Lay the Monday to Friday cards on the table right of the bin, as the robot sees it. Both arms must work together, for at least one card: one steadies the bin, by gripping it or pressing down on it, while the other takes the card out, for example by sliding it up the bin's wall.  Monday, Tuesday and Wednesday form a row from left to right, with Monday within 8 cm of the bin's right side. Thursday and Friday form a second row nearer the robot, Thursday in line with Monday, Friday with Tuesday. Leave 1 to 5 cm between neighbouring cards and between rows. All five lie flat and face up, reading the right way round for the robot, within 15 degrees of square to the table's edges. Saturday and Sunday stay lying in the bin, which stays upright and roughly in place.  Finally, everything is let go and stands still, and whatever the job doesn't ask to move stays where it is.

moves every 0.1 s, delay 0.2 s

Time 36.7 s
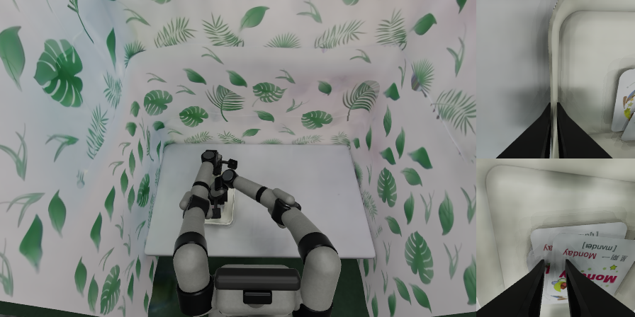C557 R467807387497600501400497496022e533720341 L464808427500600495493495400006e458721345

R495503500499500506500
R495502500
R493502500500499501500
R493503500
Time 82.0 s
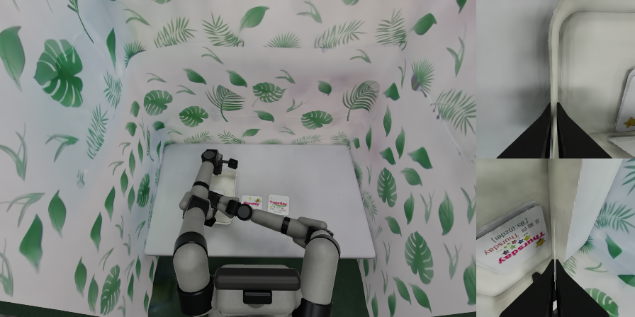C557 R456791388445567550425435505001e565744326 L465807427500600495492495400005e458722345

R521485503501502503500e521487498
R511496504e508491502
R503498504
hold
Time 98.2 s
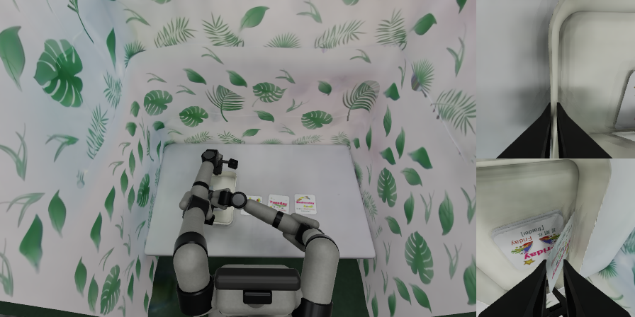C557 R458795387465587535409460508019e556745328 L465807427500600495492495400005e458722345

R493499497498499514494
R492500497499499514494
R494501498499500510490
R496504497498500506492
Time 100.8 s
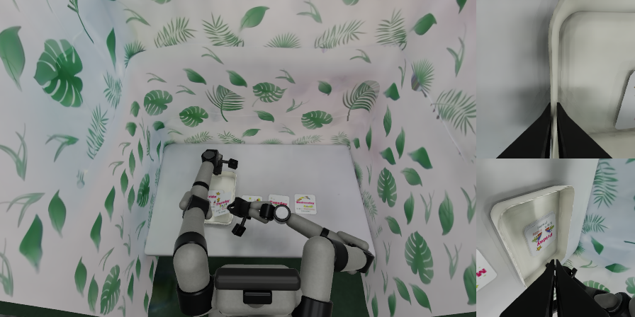C557 R482780370429563533434425502001e593739308 L465807427500600495492495400005e458722345

R529503479500500502500
R522502484
R522504485500500501500
R523504480
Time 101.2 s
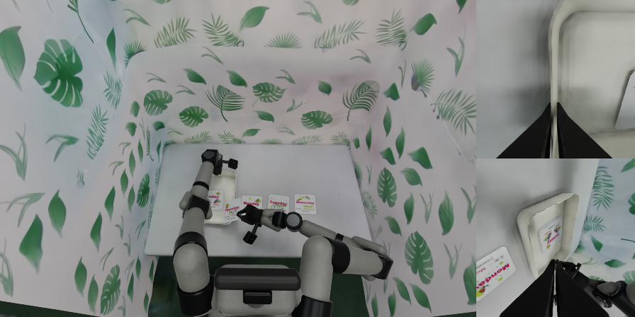C557 R493780363428561533436423502001e601730302 L465807427500600495492495400005e458722345

R527506477499500501500e515467488
R526508479499500501500e512466491
R524503485
R523502492502500500500
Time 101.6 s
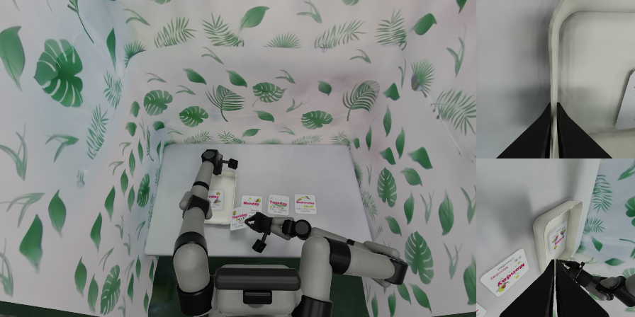C557 R500782354425559531439421503001e607722297 L465807427500600495492495400005e458722345

R518503489
R514505487499500501500
R511506488
R508506490499500501500e499488500
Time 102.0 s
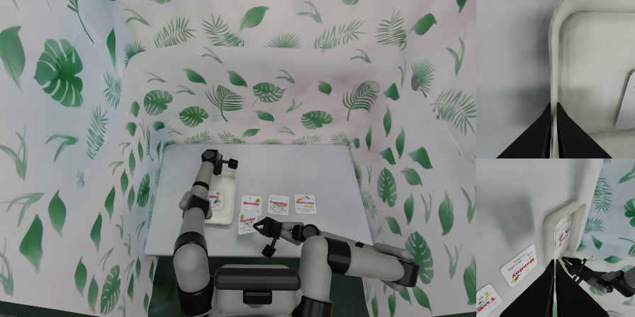C557 R509782351425558532439421501001e609713294 L465807427500600495492495400005e458722345

R505506492e498491503
R506505500
R501515505503500500500
R499531501
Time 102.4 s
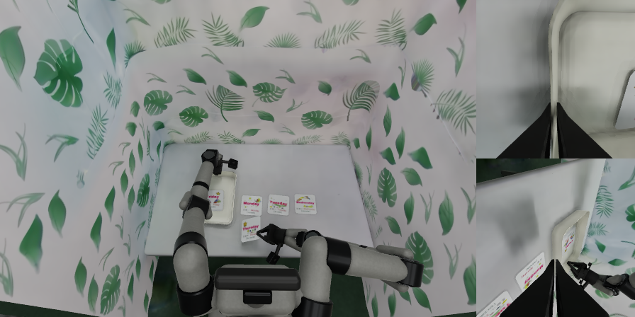C557 R512785345425558530440420504001e609710293 L465807427500600495492495400005e458722345

R499535499
R496525499
R496519501
R497512500501500501513e496508505
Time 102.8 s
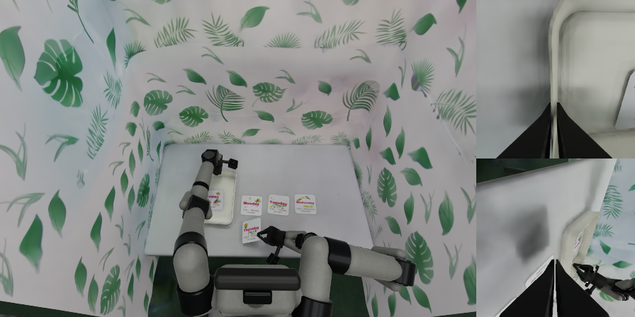C557 R512795346425558531439421502001e608716294 L465807427500600495492495400005e458722345

R499506499500500501513e497503503
R502503500500500493530
R506505500500500487522
R510511501501499483512
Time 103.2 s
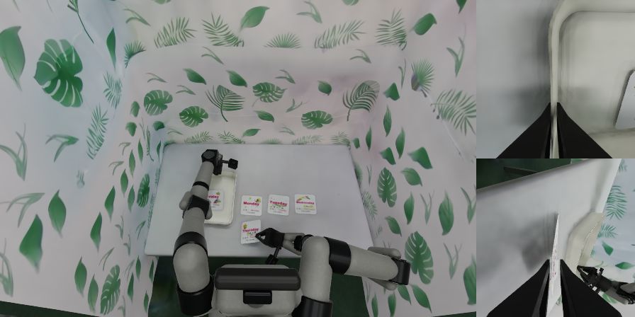C557 R512800346425558531439421502017e607719296 L465807427500600495492495400005e458722345

R514520500501500482500
R517515499500500483500
R519506499500500485500
R507479500501499485500
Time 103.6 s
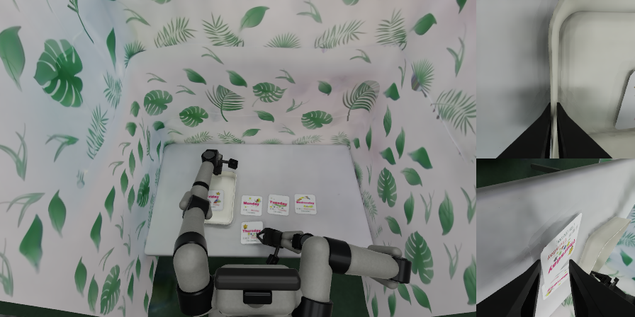C557 R516805347439573531423436502033e607717296 L465807427500600495492495400005e458722345

R497460499500499484500
R492467499500499491500
R499490500500499497500e498488504
R504506495e498495503
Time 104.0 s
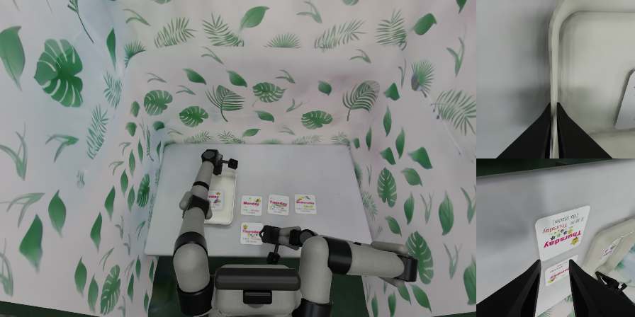C557 R517795348455583532413452502033e608710296 L465807427500600495492495400005e458722345

R502502500
R497497503
R498498502
hold
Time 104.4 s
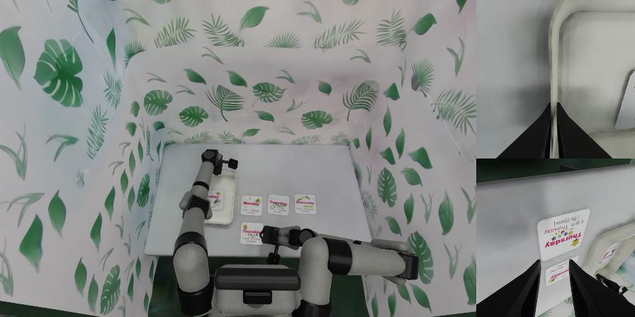C557 R519796346458585530411455503033e607708297 L465807427500600495492495400005e458722345

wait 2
R488497509499500498500
R477495517497499496500
R470492524497498495500
R482496513498498497500
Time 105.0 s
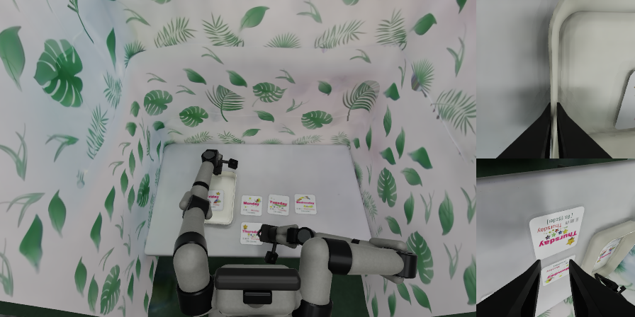C557 R515795348457586529411454504033e607709299 L465807427500600495492495400005e458722345

R482498512498498496500e486505523
R480499516496497494500e481506529
R473495522497496494500
R470495519496495494496
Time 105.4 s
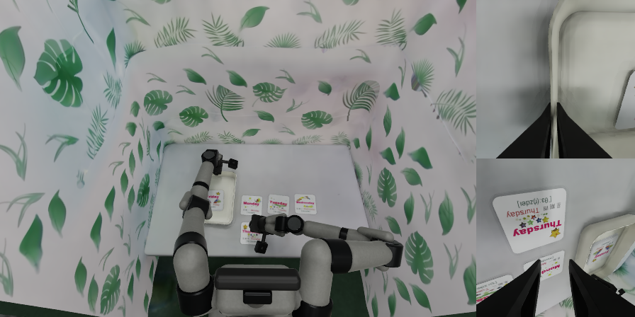C557 R507793357462588526409459505033e601715309 L465807427500600495492495400005e458722345

R473498522496496493500
R476498519497496494500
R475497519497496494500
R475499520496495492500
